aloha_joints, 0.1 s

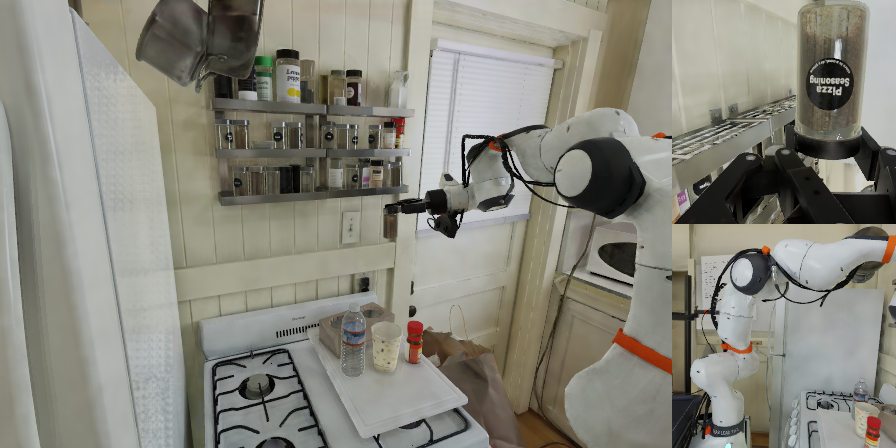R joints -49 11 11 -101 80 97 -109, 642 -186 483, 64 75 -16, -75 65 5, 44. Camera 28 553 659, 74 -64 -23, -65 -76 1
[-0.858, 0.193, 0.197, -1.769, 1.404, 1.684, -1.905, 0.50]

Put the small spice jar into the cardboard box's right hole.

[-0.844, 0.329, 0.207, -1.661, 1.377, 1.604, -1.977, 0.04]
